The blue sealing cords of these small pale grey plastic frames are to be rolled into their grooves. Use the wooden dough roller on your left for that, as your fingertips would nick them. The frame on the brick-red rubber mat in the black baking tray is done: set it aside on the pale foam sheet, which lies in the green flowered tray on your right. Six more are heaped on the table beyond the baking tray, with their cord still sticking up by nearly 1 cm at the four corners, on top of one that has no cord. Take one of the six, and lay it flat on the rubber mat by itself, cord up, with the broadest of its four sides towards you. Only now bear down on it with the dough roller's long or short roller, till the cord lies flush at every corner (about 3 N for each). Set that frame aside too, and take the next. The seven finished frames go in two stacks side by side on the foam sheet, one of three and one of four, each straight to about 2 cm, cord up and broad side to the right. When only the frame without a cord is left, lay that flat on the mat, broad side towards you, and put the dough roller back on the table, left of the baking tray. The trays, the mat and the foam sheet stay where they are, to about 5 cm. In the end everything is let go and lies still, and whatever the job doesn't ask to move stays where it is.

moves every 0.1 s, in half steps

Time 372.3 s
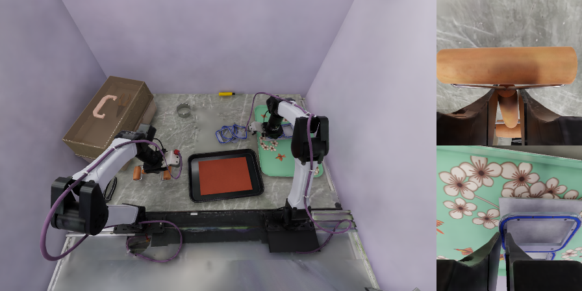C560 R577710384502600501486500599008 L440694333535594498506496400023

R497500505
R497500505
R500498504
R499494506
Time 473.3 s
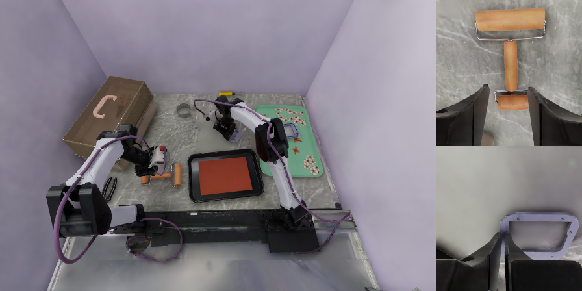C560 R515715386484598509548500588007 L437689332553585501508496400046

R501498498500500500494
R500498500500500500494
R501498498500500500494
R499486497
R499474497
R501458498
R501442498
R496424491502506501494
R490408485504512502494
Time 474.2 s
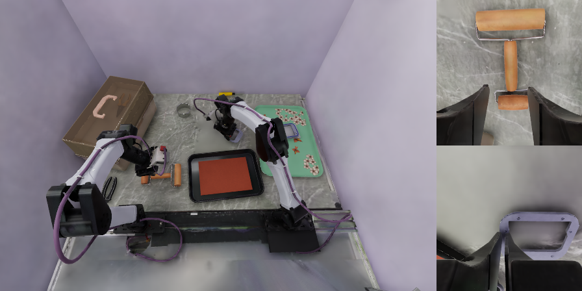C560 R515713385486599506548501588007 L437689332553585501508496400046

R477414454504536502494
R466416423506558501494
R455426393508576502494
R444442378511584501494
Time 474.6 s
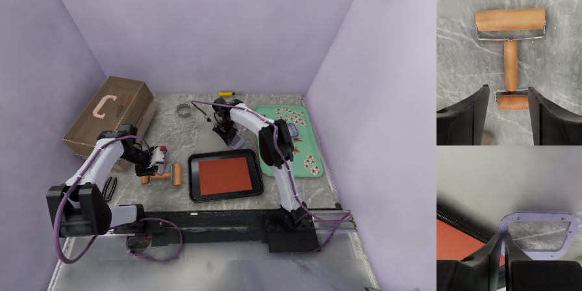C560 R514707371490599505568503574007 L437689332553585501508496400046

R440460383512590502494
R441470392515596501494
R446474397514600503494
R447474398514602503494
